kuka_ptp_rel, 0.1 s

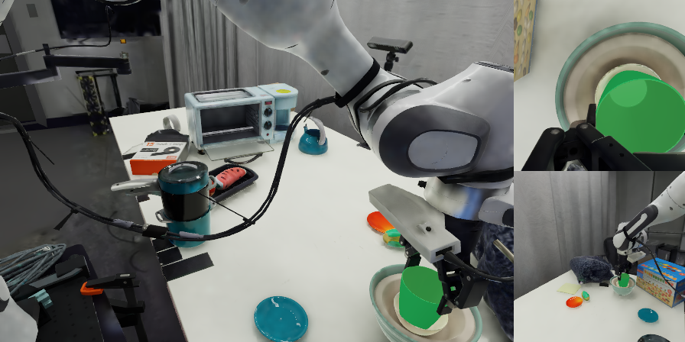R joints -8 39 -16 -94 13 132 -13, 636 -249 114, -1 0 -100, 26 96 0, 77. Camera 237 -435 519, 40 78 -47, 89 -45 0

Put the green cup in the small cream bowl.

PTP_REL {A1 -0.04, A2 0.00, A3 -0.01, A4 0.04, A5 -0.02, A6 -0.13, A7 -0.03}
GRIP(37.1)
